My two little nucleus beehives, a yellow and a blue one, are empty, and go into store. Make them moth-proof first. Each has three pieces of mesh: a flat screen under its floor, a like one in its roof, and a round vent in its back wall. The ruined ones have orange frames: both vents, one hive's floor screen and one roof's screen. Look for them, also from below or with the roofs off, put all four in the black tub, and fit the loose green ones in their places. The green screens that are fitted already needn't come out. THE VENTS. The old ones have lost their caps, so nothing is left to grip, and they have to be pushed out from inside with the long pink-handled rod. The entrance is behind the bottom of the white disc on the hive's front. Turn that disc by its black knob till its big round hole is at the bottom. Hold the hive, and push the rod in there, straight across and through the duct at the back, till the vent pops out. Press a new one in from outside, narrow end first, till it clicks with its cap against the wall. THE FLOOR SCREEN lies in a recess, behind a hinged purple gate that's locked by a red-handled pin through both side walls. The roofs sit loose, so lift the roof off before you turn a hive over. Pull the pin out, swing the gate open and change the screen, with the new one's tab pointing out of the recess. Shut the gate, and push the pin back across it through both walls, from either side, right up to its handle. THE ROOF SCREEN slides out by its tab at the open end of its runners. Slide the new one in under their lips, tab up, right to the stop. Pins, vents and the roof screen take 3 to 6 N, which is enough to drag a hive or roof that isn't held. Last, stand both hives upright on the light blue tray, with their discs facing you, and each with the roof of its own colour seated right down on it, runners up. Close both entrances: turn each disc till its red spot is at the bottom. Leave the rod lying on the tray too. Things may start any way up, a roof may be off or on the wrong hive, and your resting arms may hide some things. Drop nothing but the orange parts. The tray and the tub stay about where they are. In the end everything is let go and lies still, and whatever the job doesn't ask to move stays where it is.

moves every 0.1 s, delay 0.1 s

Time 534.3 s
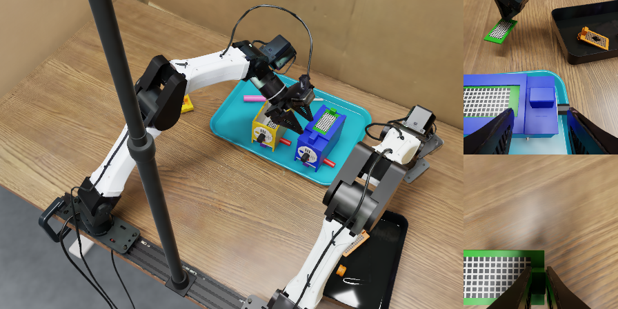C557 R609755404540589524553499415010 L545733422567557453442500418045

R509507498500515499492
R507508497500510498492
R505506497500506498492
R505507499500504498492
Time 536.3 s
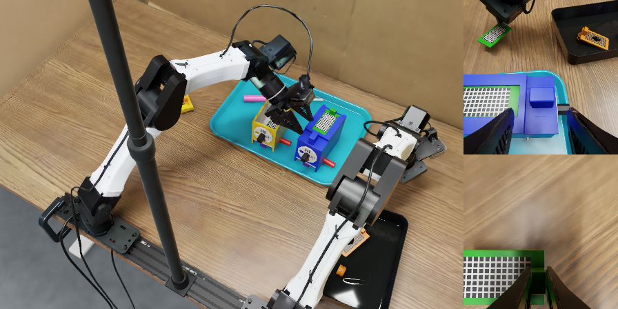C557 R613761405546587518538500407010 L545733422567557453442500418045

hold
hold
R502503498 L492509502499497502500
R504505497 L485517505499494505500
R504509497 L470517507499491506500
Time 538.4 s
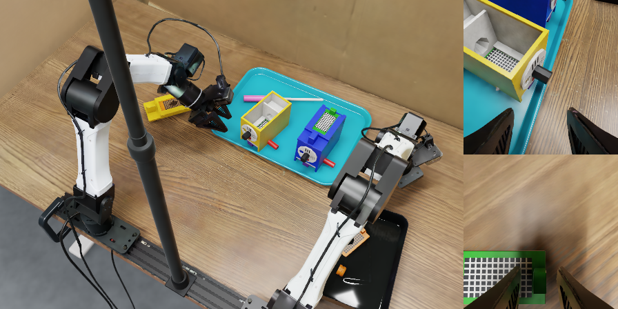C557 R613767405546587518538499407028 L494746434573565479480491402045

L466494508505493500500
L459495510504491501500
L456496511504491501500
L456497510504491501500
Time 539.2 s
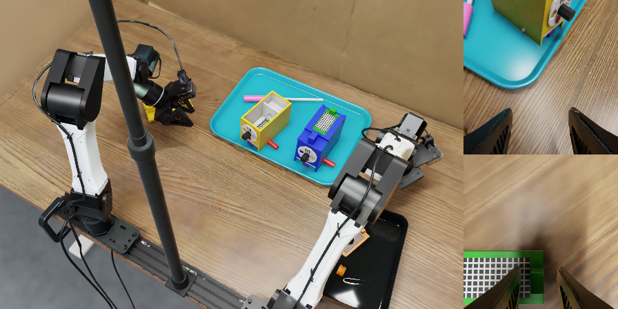C557 R613767405545588517538499407028 L469748441573568493500490401048

R505465511505499497500 L459497512505492502500
R504460513506499496500 L460497515506492502500
R502457513506499496500 L459496519506492502500
R502457514507499495500 L472496514505495501500
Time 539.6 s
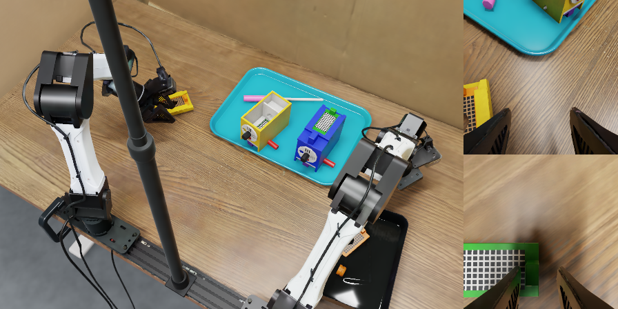C557 R612768403543589514538497407028 L456748446572569502511491401050

R503454514507499495500 L471497513505495502500
R502455511506499496500 L466499513504494502500
R500457509505499497500 L459501515503492502500
R502458512506499496500 L456503516503491503500
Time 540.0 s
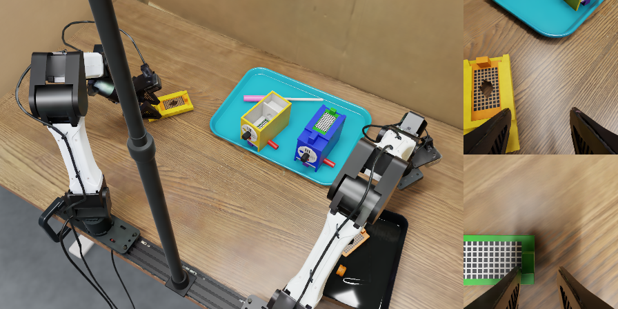C557 R610766401542590512538495408028 L446748449571570509519494402050

R505459515508500495500 L459503515503492503500
R506460516508500494500 L463502513503493503500
R505462516508499494500 L475501510503496502500
R506462516508499494500 L482502511503496502500
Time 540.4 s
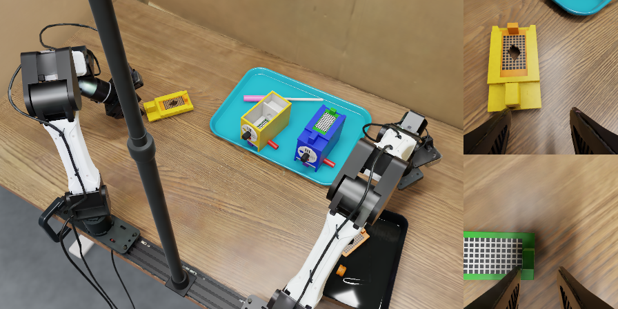C557 R610765401541590511538495408028 L433750453569571517529495404050

R506462515508500495500 L485504513503495502500
R506463515508500495500 L485504514502494502500
R505468513507500495500 L486503513501493501500
R502480509504500497500 L493502509501495501500
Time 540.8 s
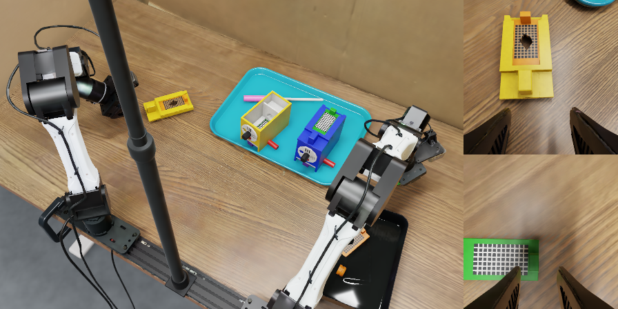C557 R612758403544589515538497407028 L430752456567571520532496405050

R499494505 L498501507502497501500
R497503502 L502502505
R497505500 L505503502500500500500
R498505500 L507505500
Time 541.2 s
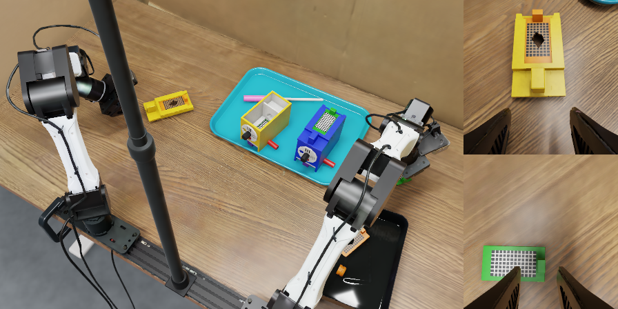C557 R612754405546587518538500407028 L429753458566571524534500406050

R499505499 L507505499499500500500
R500505499 L506504498
R500505499 L505504497
R500505499 L504504496
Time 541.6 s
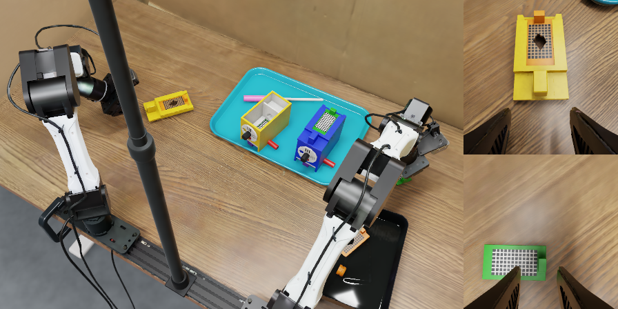C557 R612754405546587518538500407028 L429753459566571524534501406050

R500504499 L504504496
R500504499 L504504495
R500504499 L503502496
R500504499 L502501498
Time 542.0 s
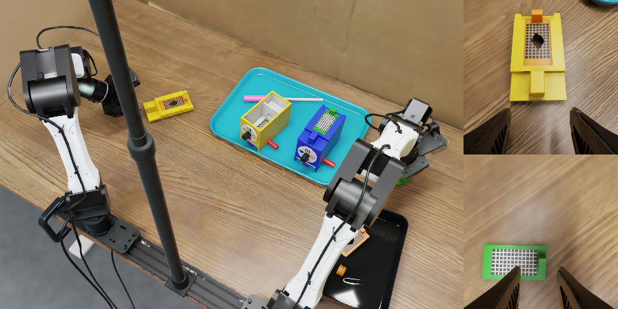C557 R612754405546587518538500407028 L430754458566571523534499406050

R500504499
R500504499
R500504499
R500503500
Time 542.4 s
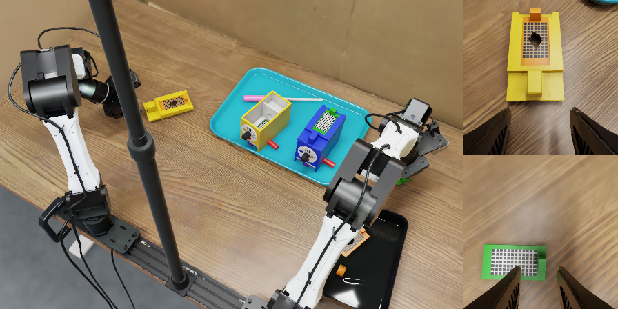C557 R612754405546587518538499407028 L430755458566571523535498406050

R500502500
hold
hold
hold
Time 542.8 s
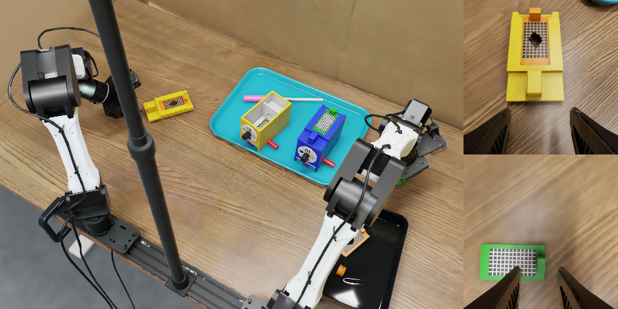C557 R612755404545587517537499407028 L431755458566571523535498406050

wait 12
L502501502
L504503504
L508508506500500500495
L511514507499500500495
L513519505497499500494
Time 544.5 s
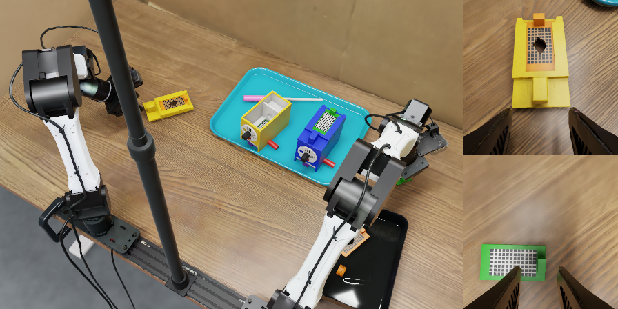C557 R612755405545587517538499407028 L432754461566571526534503406046

L512523502495499499500
L509525500493498499500
L505522498493498499500
L504519498494498499500
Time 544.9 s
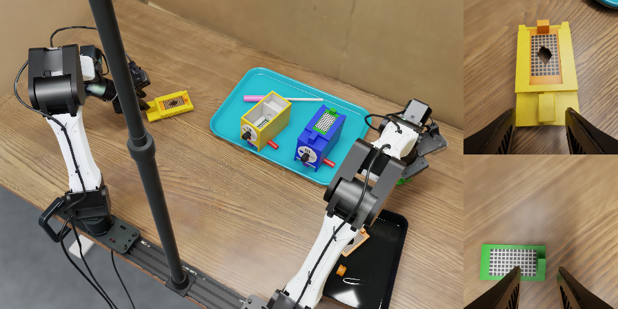C557 R612755405545587517538499407028 L436757463566570527533505406042

L505519498494499499500
L506520498494499500500
L505520497494499500500
L504519497495499500500
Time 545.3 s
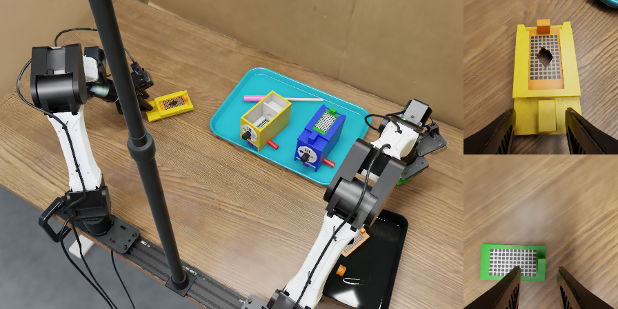C557 R612755405545587517538499407028 L438759464566570527534504406042

L503519497495499500500
L502518496494499500500
L501516496494499499500
L500515496495499499500
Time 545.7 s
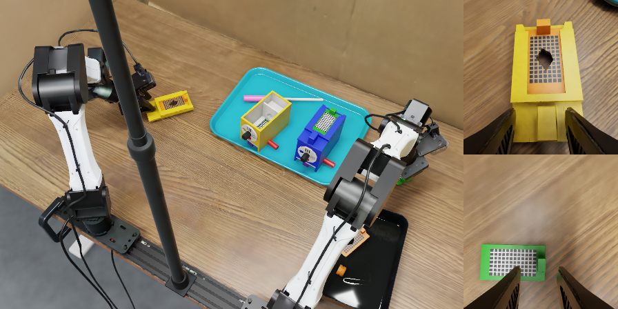C557 R612755405545587517538499407028 L439760464566570527534504406042

L500514496495499500500
L500514496495499500460
L500514496495499500460
L500511497496500500483
